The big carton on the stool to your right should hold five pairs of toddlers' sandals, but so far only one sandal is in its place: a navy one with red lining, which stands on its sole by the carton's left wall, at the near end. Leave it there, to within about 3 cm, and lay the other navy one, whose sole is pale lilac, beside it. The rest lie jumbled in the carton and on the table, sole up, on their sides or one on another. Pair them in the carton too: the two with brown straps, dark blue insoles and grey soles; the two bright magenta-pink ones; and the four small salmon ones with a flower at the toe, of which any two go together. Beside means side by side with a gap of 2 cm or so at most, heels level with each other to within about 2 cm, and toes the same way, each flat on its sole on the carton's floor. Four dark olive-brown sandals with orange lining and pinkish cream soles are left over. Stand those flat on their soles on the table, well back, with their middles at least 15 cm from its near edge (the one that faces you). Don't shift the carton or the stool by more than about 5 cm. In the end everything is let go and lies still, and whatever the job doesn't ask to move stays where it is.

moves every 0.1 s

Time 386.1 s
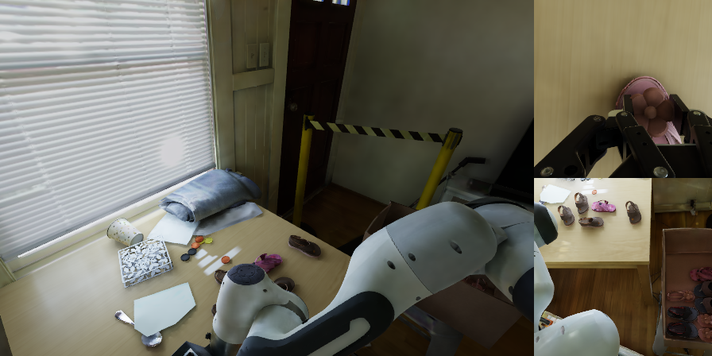C531 R477689312481595476421499561039e594571315

R503500499499500499462
R503500499499500499462
R502499499
R502499500
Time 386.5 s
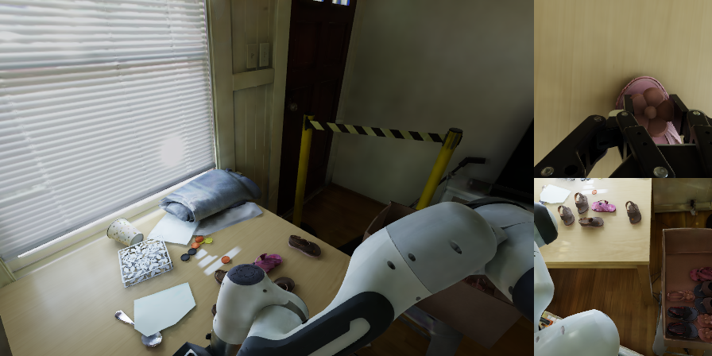C531 R477689311481595476421500561038e594571315

hold
hold
hold
hold
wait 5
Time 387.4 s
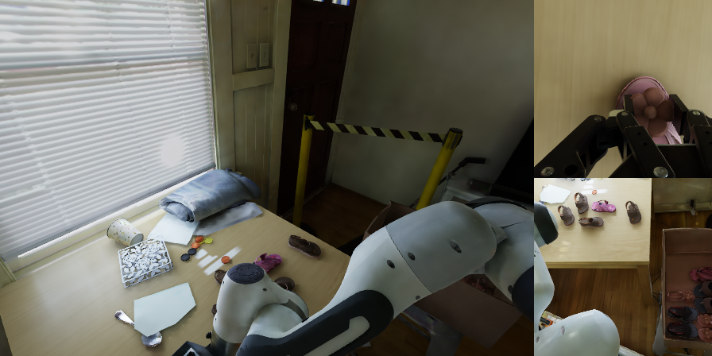C531 R478689312482595476421500561038e594571316

hold
hold
hold
hold
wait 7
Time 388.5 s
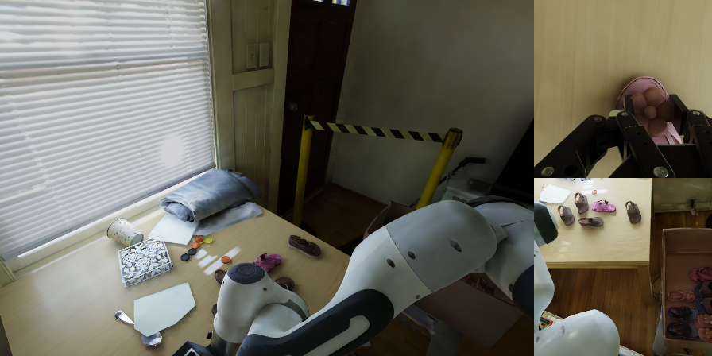C531 R478689311482595475421501561038e594570316

R500489501
R501479502
R508466507
R517457512
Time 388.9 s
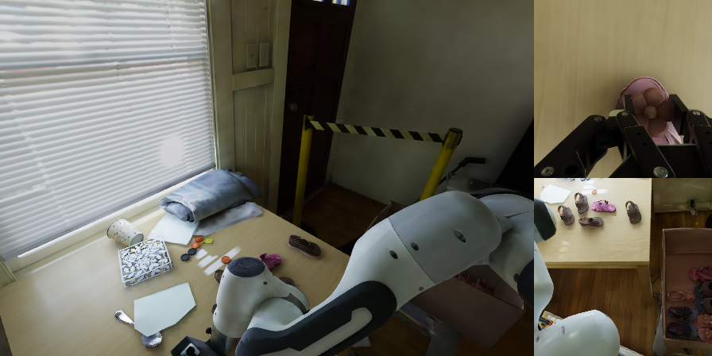C531 R478684312482595475421501561038e594565317

R527458518502496501490
R536461523503491502490
R542468524504487503490
R544473524505484503490
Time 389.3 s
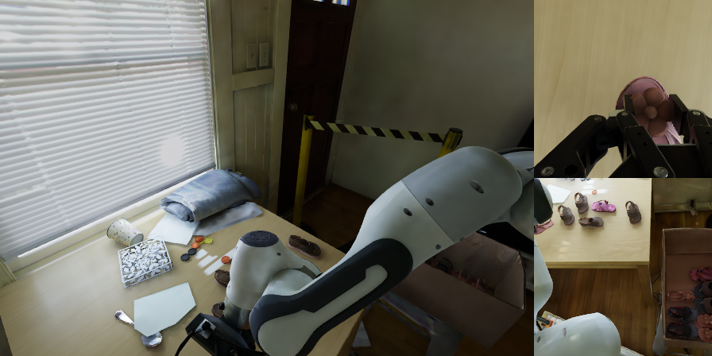C531 R486673319483595475416499554038e597549321

R541477522506484503490
R540477522506484503490
R539477523507484503490
R539477524507484504490
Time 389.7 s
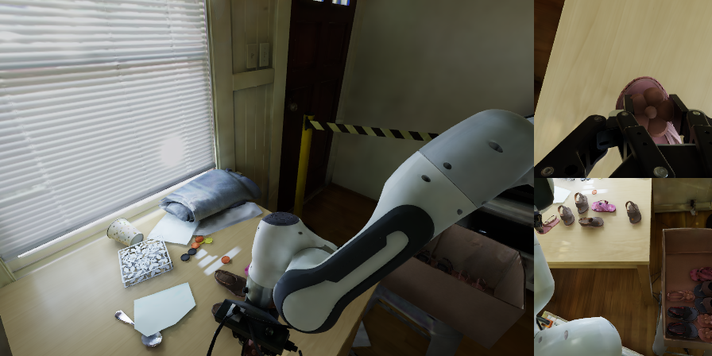C531 R498667326486596476408496539038e603537326

R529482520506488504490
R529483521505488504490
R529483522506488504490
R531482526506486504490
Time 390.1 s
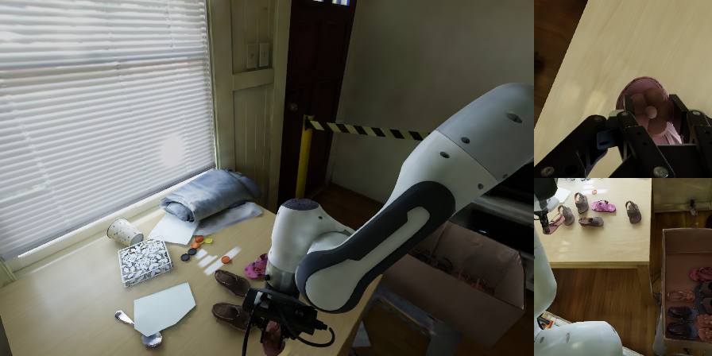C531 R509662331487596476404494527038e609528329

R523485522505489504490
R524484523505489504490
R525485525506488504490
R529485527506487504490
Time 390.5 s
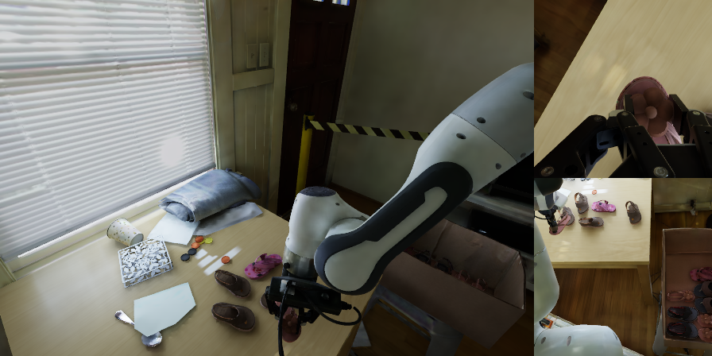C531 R519659337489597477401492515038e615522332

R521487523505490504490
R522487525505489504490
R523488526506487504490
R527488529507485505490
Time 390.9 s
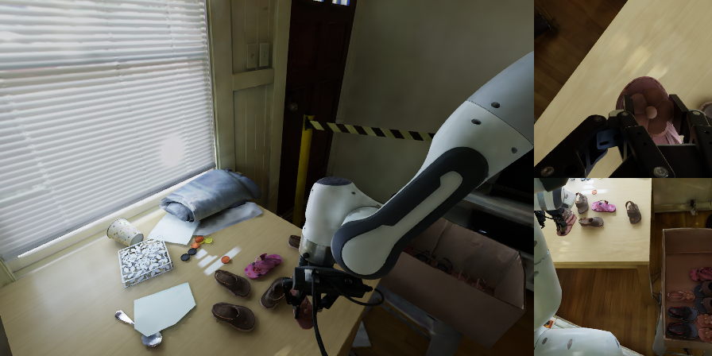C531 R529657344490597478400491503038e621517335

R518489525506488505490
R520489526506488505490
R521489527506486504490
R525490530506484505490
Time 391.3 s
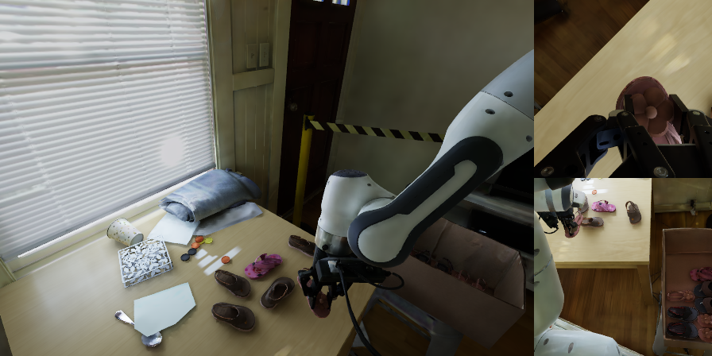C531 R539655350492597479401489489038e627512337

R517491526505488504490
R518491528506488504490
R519491529506487505490
R523491532506485505490
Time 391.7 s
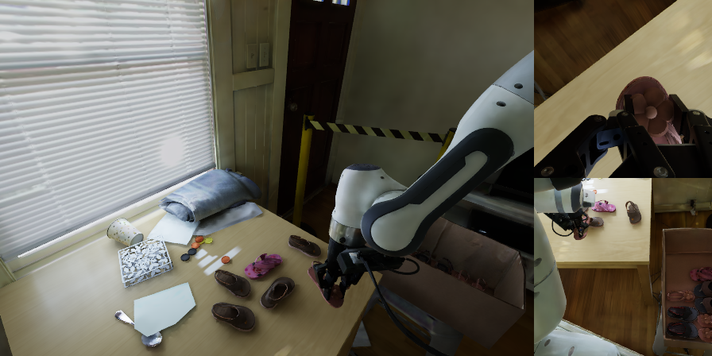C531 R549655356493598479404488476038e632509339

R516492528506488505490
R518492530506488504490
R519492531506487504490
R522492533506485504490
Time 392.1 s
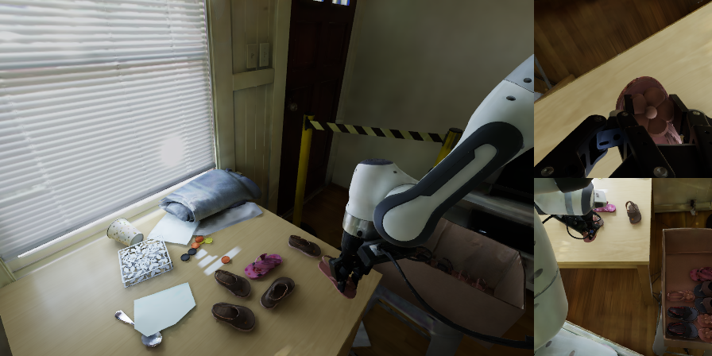C531 R558655361494598480407488466038e636507340

R514492529506488504490
R516492531506488504490
R517492532506487505490
R522493535506485505490
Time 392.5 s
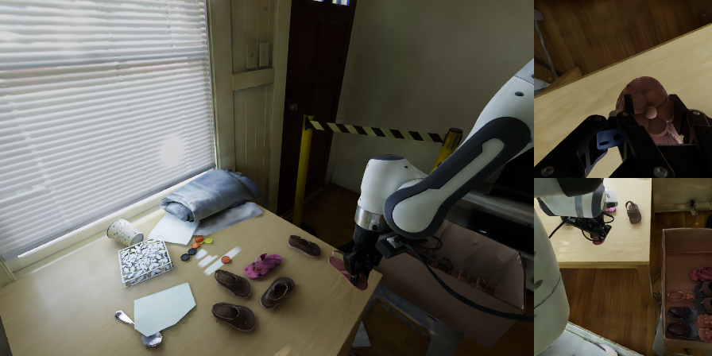C531 R570655368496598481413487453038e642505341

R515493532506488504490
R516493533506488504490
R516492534506487504490
R520492537506485504490
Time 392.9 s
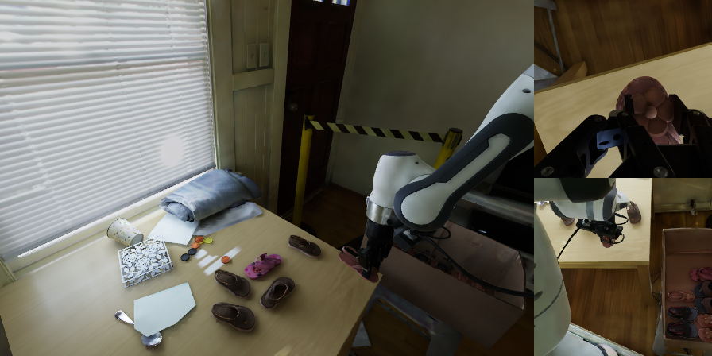C531 R580655374497598481420486442038e646504343

R514492533506488504490
R516492535506488504490
R518492536506486504490
R522492539506484504490
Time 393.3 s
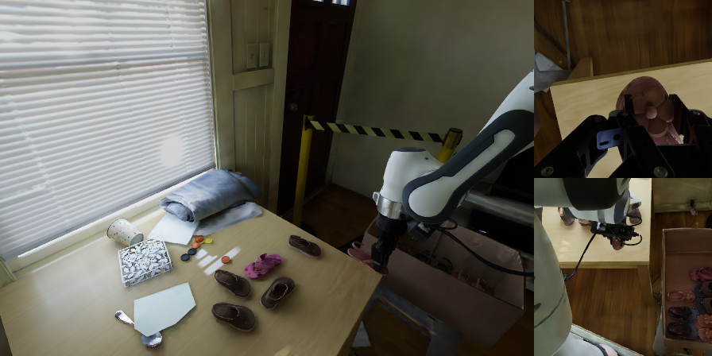C531 R589655381497598482428486432038e650503344

R515492535506488503490
R517492536506488503490
R519491537506486503490
R523491540506484503490
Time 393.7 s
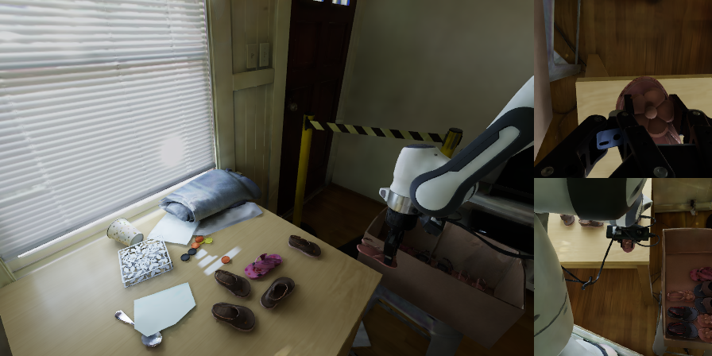C531 R599655387498598483437485424038e655502345

R517491536506488502490
R519492538506487502490
R522492539506486501490
R527492542506484501490
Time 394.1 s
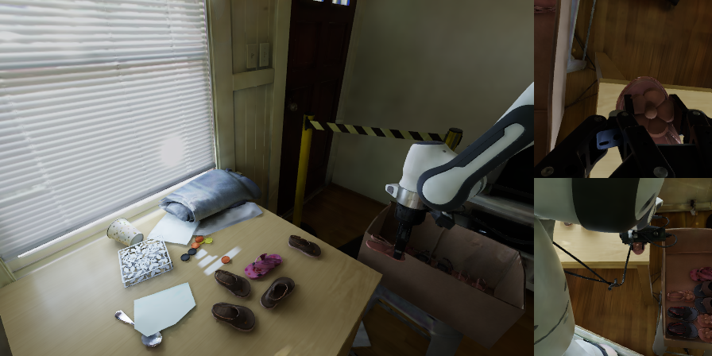C531 R607655393498599484448486416038e658502346

R521492538506488501490
R523492539505487501490
R525492540505486501490
R529491544505484500490
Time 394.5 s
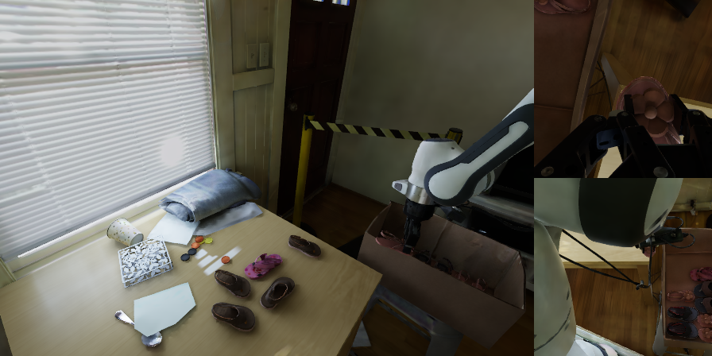C531 R617655399499599486459486410038e662502347

R523491540505487500490
R524492542505487500490
R525493544505485500490
R529494548505483500490
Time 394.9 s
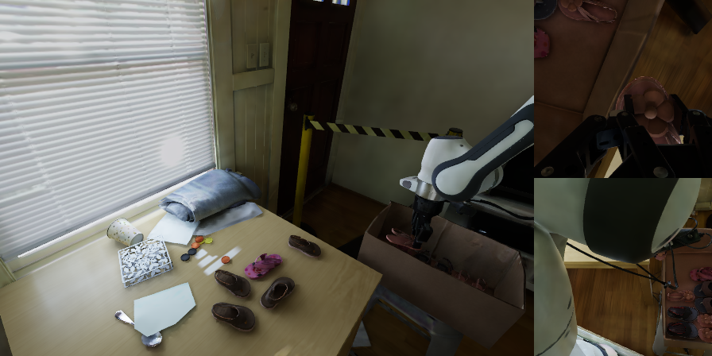C531 R627655405500599487471488405038e666502348

R522494544504487500490
R523498545504485500490
R524502546504483500490
R524505547504482499490
